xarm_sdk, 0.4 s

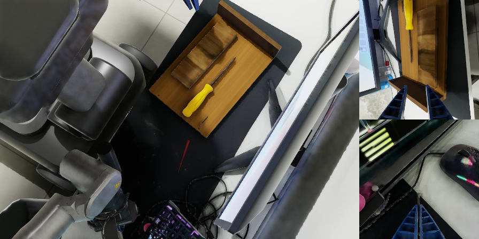R 283 -253 23, 33 -33 -89, -69 -72 1, 2. L 150 329 132, 69 -32 -65, -65 12 -75, 27. Camera 385 -123 1209, -10 16 -98, 85 52 0
right.set_servo_cartesian([283.2, -253.1, 23.3, 179.5, -27.7, -43.6])
right.set_gripper_position(20)
left.set_servo_cartesian([150.1, 329.1, 131.8, -130.9, -7.6, -108.7])
left.set_gripper_position(226)

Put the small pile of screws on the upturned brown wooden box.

right.set_servo_cartesian([272.6, -174.5, 32.7, 176.1, -18.0, -17.6])
right.set_gripper_position(0)
left.set_servo_cartesian([150.1, 329.1, 131.7, -130.8, -7.6, -108.8])
left.set_gripper_position(232)
